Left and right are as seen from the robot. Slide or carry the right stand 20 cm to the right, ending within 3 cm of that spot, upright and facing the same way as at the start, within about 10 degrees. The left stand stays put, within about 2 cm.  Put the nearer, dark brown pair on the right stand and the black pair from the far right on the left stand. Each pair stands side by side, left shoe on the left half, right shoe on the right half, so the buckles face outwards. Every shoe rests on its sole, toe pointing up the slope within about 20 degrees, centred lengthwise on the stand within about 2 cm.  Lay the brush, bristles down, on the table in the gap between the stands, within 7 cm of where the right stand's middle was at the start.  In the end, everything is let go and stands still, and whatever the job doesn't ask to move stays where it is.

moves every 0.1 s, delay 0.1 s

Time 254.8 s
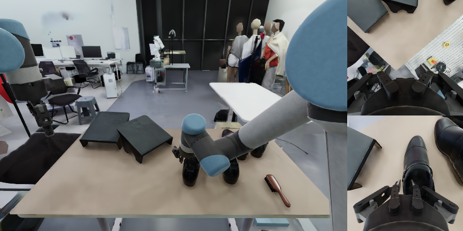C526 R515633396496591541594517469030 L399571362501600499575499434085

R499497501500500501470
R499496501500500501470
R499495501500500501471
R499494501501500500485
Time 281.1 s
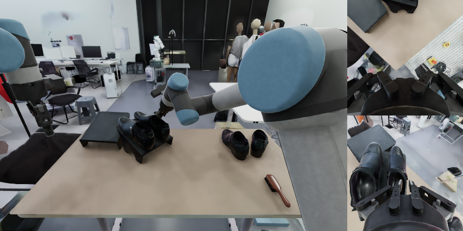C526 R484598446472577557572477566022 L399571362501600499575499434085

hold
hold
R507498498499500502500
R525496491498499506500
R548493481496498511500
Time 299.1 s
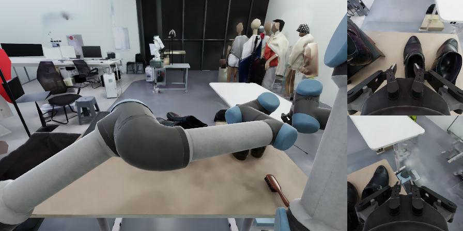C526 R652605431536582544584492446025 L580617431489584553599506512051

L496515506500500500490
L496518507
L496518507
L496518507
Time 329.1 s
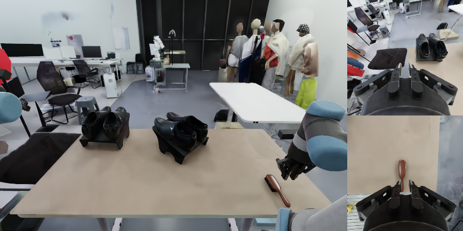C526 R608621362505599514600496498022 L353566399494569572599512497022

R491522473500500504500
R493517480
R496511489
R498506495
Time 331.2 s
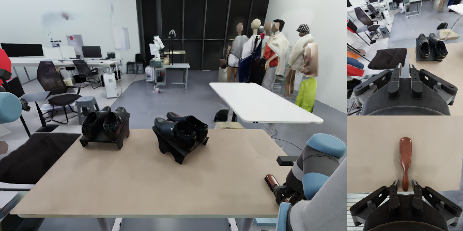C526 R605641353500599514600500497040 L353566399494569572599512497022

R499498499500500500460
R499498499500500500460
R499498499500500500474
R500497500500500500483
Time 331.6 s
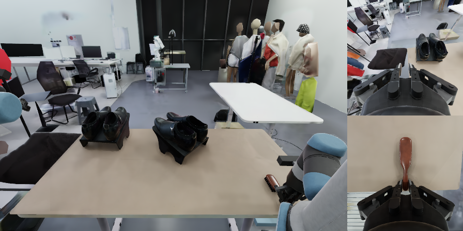C526 R605640352500599514600500497017 L353566399494569572599512497022

R500497500500500500483
R501492501500500500483
R501487501
R501482501
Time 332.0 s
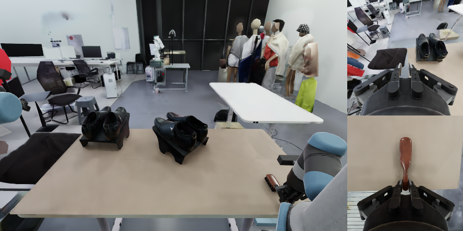C526 R605639352500599514600500497017 L353566399494569572599512497022

R500482501
R501482501
R501483502
R501489501
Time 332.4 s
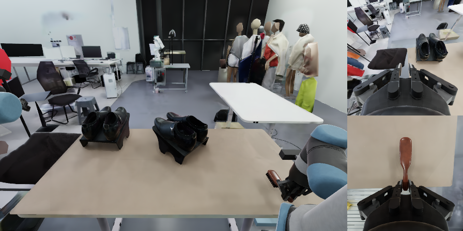C526 R605633352500599514600500497017 L353566399494569572599512497022

R501494502
R501498501
hold
hold
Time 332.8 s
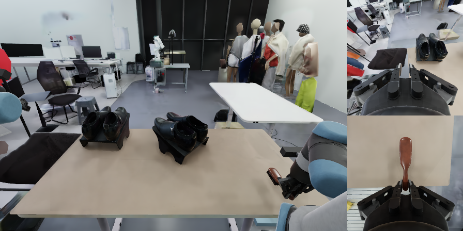C526 R605631352500599514600500497017 L353566399494569572599512497022

hold
R500498503
R499493509
R496485518
R493477528499500500490
R488471538
R482466547498500501490
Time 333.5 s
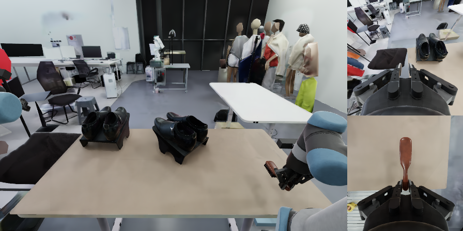C526 R604625360500599514600500498017 L353566399494569572599512497022

R473462555
R462459561
R448458564499499499490
R434458565
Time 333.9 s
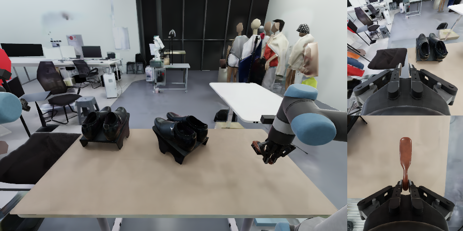C526 R592610380500599512600501498017 L353566399494569572599512497022

R420459563
R406461557
R393464549
R383468538
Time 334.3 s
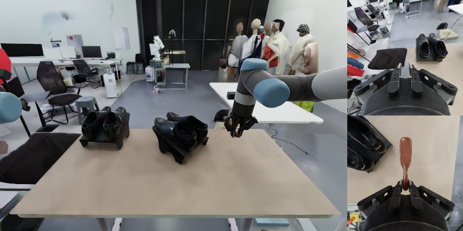C526 R562595402500599512600500499017 L353566399494569572599512497022

R376473525499500499490
R373477511
R373481498500499499490
R378485487
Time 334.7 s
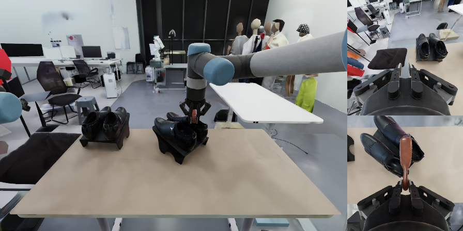C526 R523586409501599511600499499017 L353566399494569572599512497022

R386489478502499500490
R399492471
R413495468
R430497470
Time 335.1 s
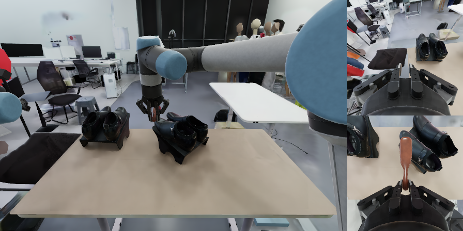C526 R477580400500599513600500500017 L353566399494569572599512497022

R448500476
R469501484
R487502493
R497502498
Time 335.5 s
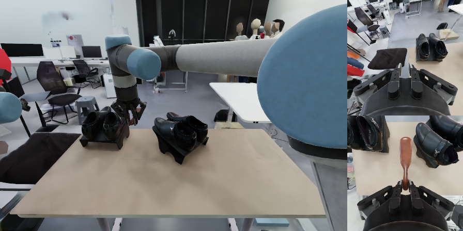C526 R460579392500599513600500500017 L353566399494569572599512497022

R500502500
R499502500
R500502500
hold
hold
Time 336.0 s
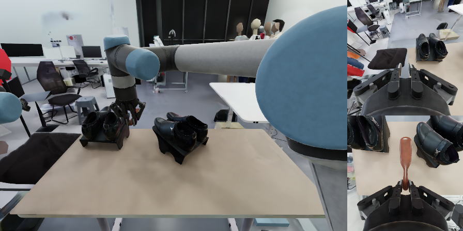C526 R459579392501599513600499500017 L353566399494569572599512497022

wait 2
R497515513
R493553544
R492602578
R496581561
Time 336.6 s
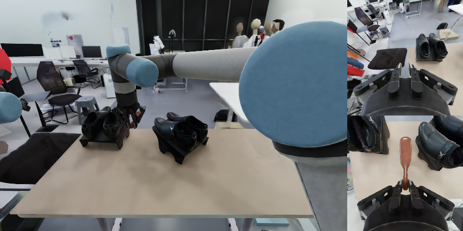C526 R458585397501599513600499500017 L353566399494569572599512497022

R502593563
R508596560
R511601561
R507549528
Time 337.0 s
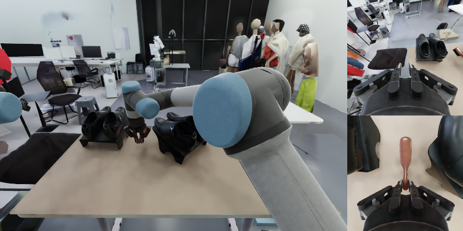C526 R458627425501599513600499500017 L353566399494569572599512497022

R502512508
hold
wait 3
R500506500
R500511500
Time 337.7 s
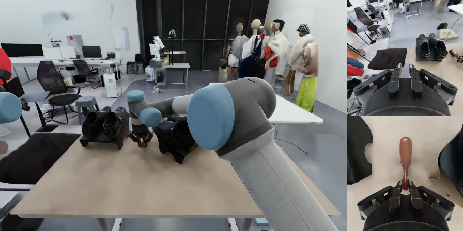C526 R459635429501599513600499500017 L353566399494569572599512497022

R500512500
R501512499
R501512499
R501510499
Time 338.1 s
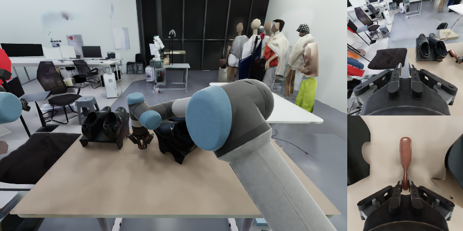C526 R459638430500599513600500500017 L353566399494569572599512497022

R501506499500500500518
R501503499500500500518
R501502499500500500518
R500501500500500500512
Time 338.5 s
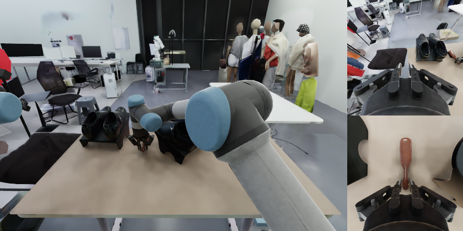C526 R459640429500599513600500500029 L353566399494569572599512497022

R501501499
R500500499
R500500500
R500498501
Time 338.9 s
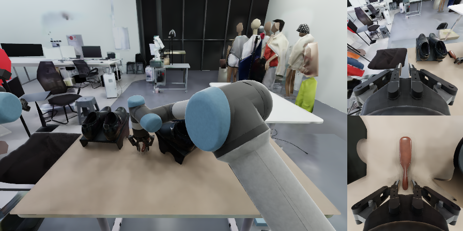C526 R459640429501599513600499500035 L353566399494569572599512497022

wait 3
R499493499
R499487499
R500482499
R500481499
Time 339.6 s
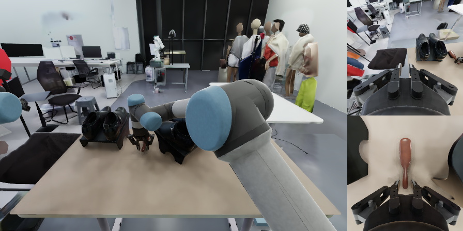C526 R459639429501599513600499500035 L353566399494569572599512497022

R499480499
R499481500
R499487500
R499492500
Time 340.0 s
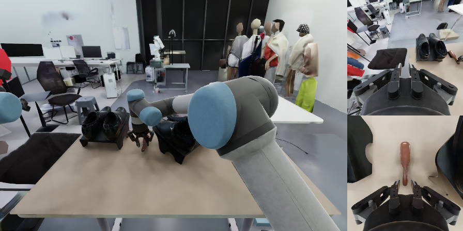C526 R460633429501599513600499500035 L353566399494569572599512497022

R499496500
R499496500
R499497500
R499497500
R499497500
R499498500
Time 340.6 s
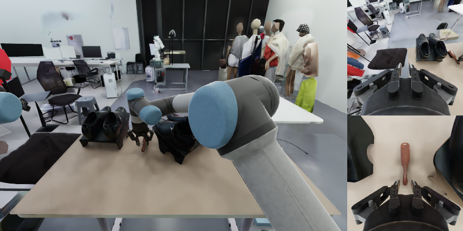C526 R460632429501599513600499500035 L353566399494569572599512497022

hold
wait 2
R499485496
R496447486
R494402472
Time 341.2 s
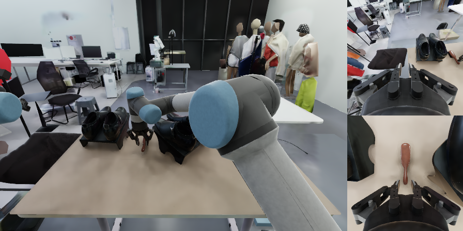C526 R459628428501599513600500500035 L353566399494569572599512497022

R497374459
R502379455
R505414464
R503459482
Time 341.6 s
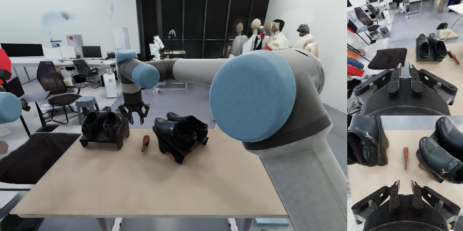C526 R459588414500599513600500500035 L353566399494569572599512497022

R501490496
hold
hold
R501503500
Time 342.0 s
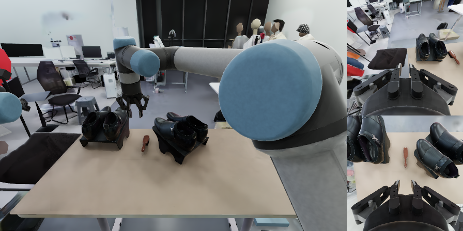C526 R459581411500599513600500500035 L353566399494569572599512497022

R501503500
R501503500
hold
hold
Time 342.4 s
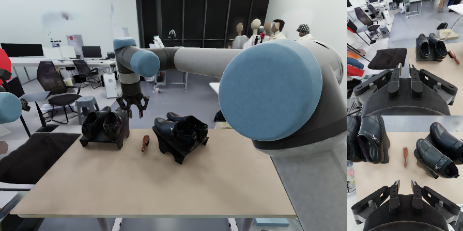C526 R459581411500599513600500500035 L353566399494569572599512497022

hold
hold
hold
hold
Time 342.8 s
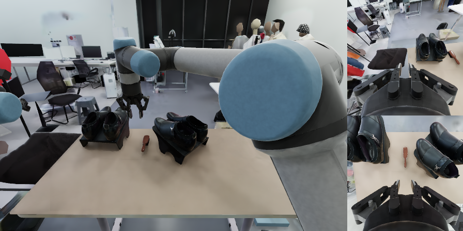C526 R459581411500599513600500500035 L353566399494569572599512497022

hold
hold
hold
hold
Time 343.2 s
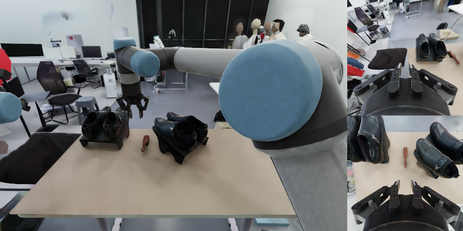C526 R459581411500599513600500500035 L353566399494569572599512497022

hold
hold
hold
hold
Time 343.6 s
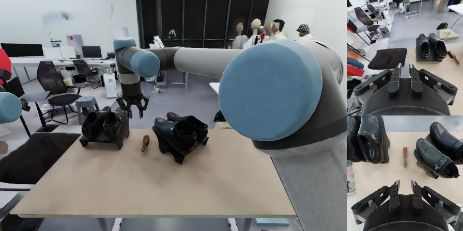C526 R459581411500599513600500500035 L353566399494569572599512497022

done
